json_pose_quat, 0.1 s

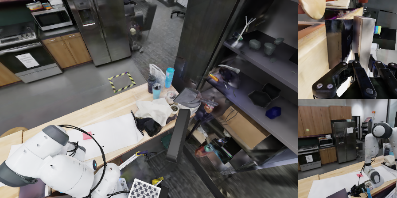R 293 316 88, 36 91 -22, 7 21 98, 18. Camera -149 -203 1116, 45 -35 -82, -62 -78 0
{"arm": {"position": [0.293, 0.316, 0.088], "rotation": [0.119, 0.142, 0.768, 0.613], "gripper": 0.018}}

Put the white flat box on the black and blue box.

{"arm": {"position": [0.295, 0.325, 0.087], "rotation": [0.118, 0.138, 0.759, 0.625], "gripper": 0.000}}
